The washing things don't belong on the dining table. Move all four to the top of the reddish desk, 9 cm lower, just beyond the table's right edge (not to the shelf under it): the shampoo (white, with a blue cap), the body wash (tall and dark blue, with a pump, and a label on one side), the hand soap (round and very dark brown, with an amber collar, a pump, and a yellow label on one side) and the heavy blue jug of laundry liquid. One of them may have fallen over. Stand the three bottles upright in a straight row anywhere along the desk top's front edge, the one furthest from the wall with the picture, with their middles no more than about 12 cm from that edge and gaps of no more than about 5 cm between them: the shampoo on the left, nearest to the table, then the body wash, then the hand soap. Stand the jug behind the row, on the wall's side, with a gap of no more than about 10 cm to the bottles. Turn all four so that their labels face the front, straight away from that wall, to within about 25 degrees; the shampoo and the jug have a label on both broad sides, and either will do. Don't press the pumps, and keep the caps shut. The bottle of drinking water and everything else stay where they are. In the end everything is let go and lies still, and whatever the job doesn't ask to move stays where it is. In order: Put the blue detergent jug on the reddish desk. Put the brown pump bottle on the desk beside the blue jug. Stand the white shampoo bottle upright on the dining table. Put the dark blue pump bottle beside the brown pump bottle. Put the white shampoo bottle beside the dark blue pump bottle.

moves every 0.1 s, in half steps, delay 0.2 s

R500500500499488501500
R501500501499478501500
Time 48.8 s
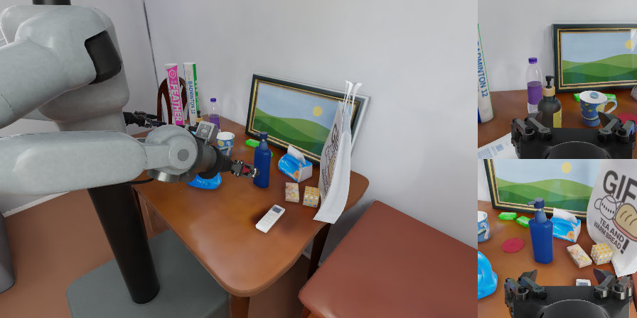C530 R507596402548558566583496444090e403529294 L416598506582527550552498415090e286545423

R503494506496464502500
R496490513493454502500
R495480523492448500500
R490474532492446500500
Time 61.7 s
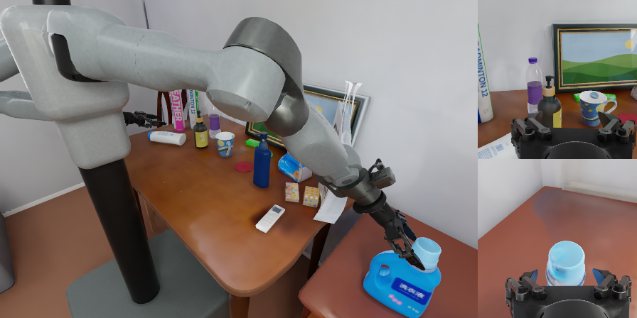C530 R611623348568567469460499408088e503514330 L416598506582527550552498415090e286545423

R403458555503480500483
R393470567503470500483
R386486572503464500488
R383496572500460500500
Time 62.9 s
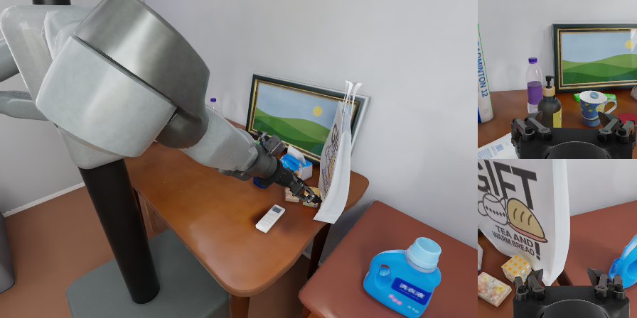C530 R554610393573562528536500407072e475509302 L416598506582527550552498415090e286545423

R403498591497452503500
R409494593499454501500
R412488599499454501500
R410490599497456503500
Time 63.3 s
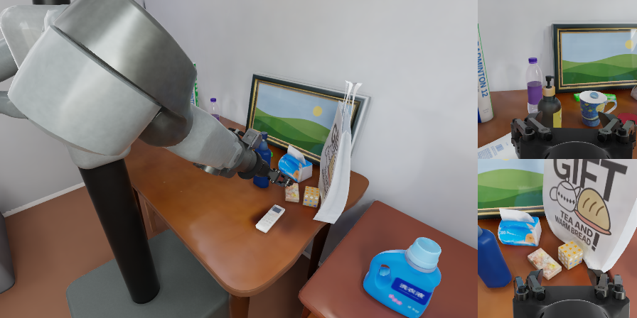C530 R535609412559563551566499425072e474508301 L416598506582527550552498415090e286545423

R408486600499460501500
R404488602499460501500
R401490602499462501500
R404488602499466501500
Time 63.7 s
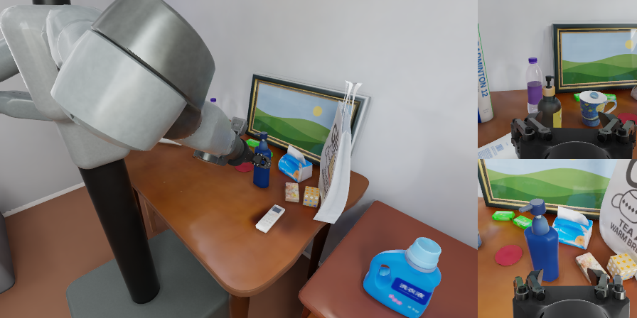C530 R520607428543564564583499445072e478509304 L416598506582527550552498415090e286545423

R403488603497470503500
R404486605499472501500
R404484608499474501500
R404486608497478500500
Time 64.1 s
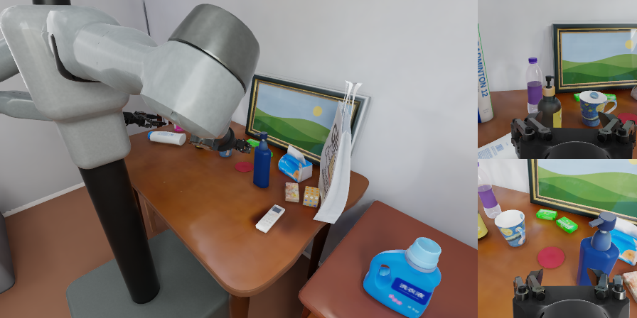C530 R500605450525565572594500467072e492512317 L416598506582527550552498415090e286545423

R404482613499480499500e584506651
R402484613499482501500e572506661
R407484613497484500500
R410480616499486499500
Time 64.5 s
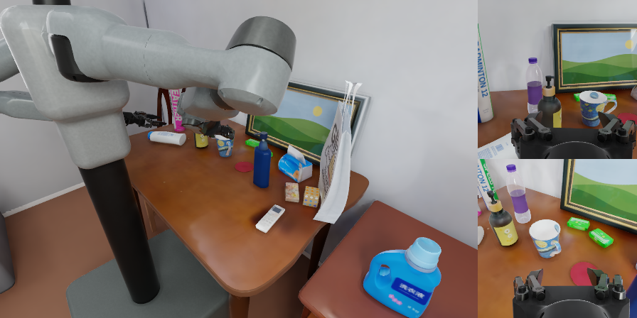C530 R483602471517566573597500478072e508514341 L416598506582527550552498415090e286545423

R409480617500486500500
R410482616500488500500
R416484616499490499500
R415486617499490499500
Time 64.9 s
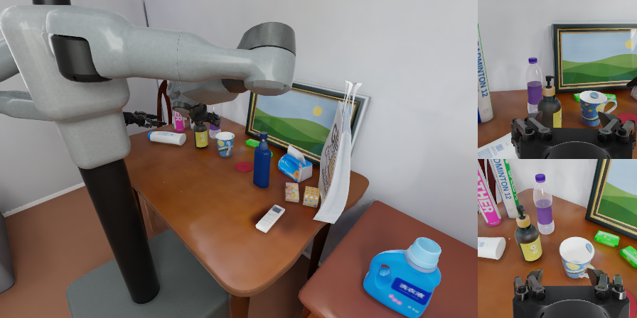C530 R468598493512567573599500484072e515517372 L416598506582527550552498415090e286545423

R423490617500492500500
R428494611
R449504586
R462512565
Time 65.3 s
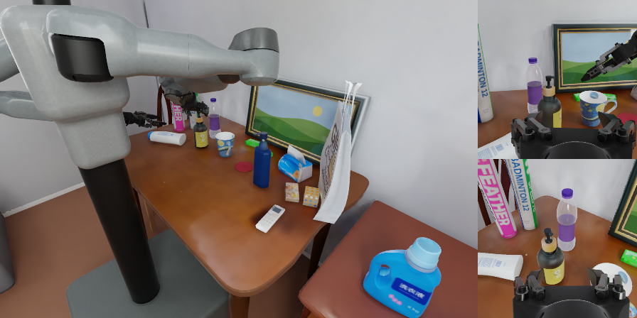C530 R455596516509567573599500488072e512519399 L416598506582527550552498415090e286545423

R482514532
R488506510
R494504500
R497504497
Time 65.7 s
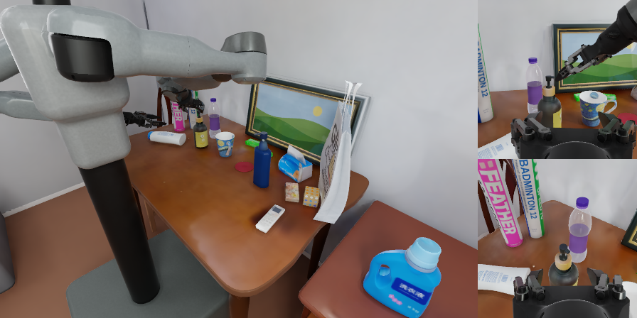C530 R449596527508567574599500488072e507522411 L416598506582527550552498415090e286545423

R497504497
R497504497
R497502497
hold
hold
